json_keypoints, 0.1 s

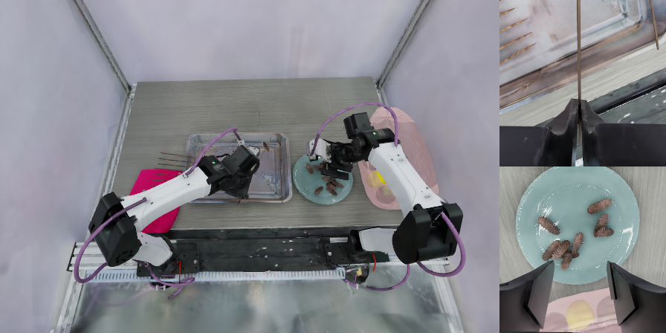R 255 -241 136, 22 41 -88, 98 -12 18, 60. L 188 51 124, 33 -30 -90, -43 -89 14, 2. Camera -154 37 941, 47 -1 -88, -5 -100 -1
{"right": {"points": [229.5, -290.4, 242.1, 216.4, -235.8, 128.7, 294.6, -245.8, 143.1]}, "left": {"points": [148.9, 86.1, 232.0, 183.5, 41.0, 125.8, 192.7, 60.2, 122.8]}}

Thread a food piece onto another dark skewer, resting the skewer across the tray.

{"right": {"points": [226.4, -324.6, 232.1, 199.2, -261.2, 126.0, 278.6, -273.4, 128.8]}, "left": {"points": [155.4, 35.0, 231.8, 210.4, 3.0, 129.6, 215.3, 22.4, 128.1]}}
